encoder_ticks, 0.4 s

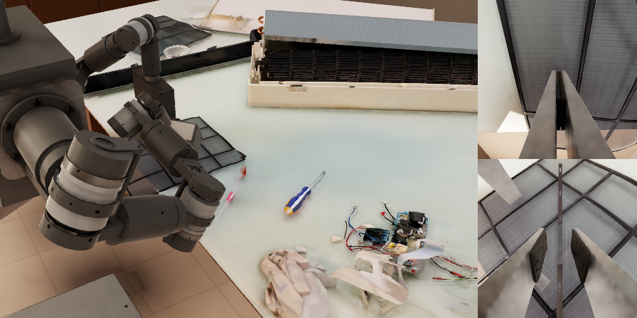R joints 150 -108 3 79 32 -68 -126, 376 114 32, 40 48 -78, 71 -70 -7, 26. L joints -122 -94 138 -103 -26 125 -60, 379 227 20, 0 0 -100, 0 -100 0, 0. Camera -180 -1076 898, 44 70 -57, 85 -53 0
3758,824,2079,2941,2413,1279,618,26,660,975,3616,876,1757,3476,1365,0

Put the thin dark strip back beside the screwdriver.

3736,859,2076,3022,2386,1241,642,25,660,975,3616,876,1757,3476,1365,0
